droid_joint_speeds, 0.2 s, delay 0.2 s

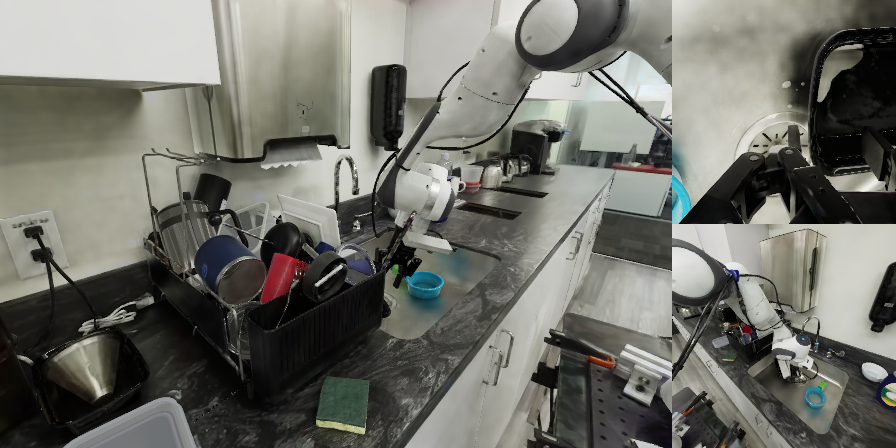R joints -16 45 -4 -109 47 153 -23, 595 -182 -44, 20 25 -95, 60 73 32, 49. Camera 246 562 428, 55 -77 -34, -82 -58 -1

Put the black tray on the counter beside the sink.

[-0.01, 0.24, 0.07, 0.18, 0.03, 0.09, -0.02, 0.44]
